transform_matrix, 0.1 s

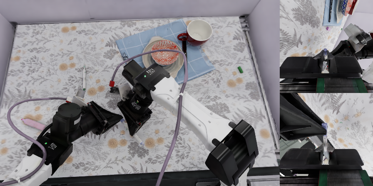R 223 20 114, -42 48 -77, 50 -59 -63, 11. L 269 71 113, 51 -63 -59, 37 -46 81, 11. Camera 146 1 746, 32 -2 -95, -4 -100 0
right matrix: 0.761 0.495 -0.419 0.223 0.648 -0.594 0.476 0.020 -0.013 -0.634 -0.773 0.114; gripper: 0.011
left matrix: 0.779 0.366 0.509 0.269 0.628 -0.457 -0.630 0.071 0.002 0.810 -0.586 0.113; gripper: 0.011

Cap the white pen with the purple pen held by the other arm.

right gripper: 0.000
left matrix: 0.770 0.379 0.513 0.267 0.638 -0.452 -0.623 0.070 -0.004 0.807 -0.590 0.113; gripper: 0.000
